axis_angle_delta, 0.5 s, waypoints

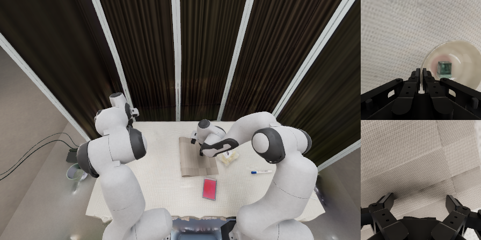R 515 -77 18, 5 -9 -99, 93 -35 8, 85. L 580 432 146, -13 -6 -99, -91 -39 15, 4. Camera -63 73 1067, 64 2 -77, -1 -100 -3

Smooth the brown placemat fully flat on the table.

right position: -0.1 -3.4 -0.5; rotation: -0.03 -0.90 -0.43 0.6; gripper: 8.5
left position: 0.0 0.0 0.0; rotation: -0.91 0.36 -0.22 0.1; gripper: 0.0
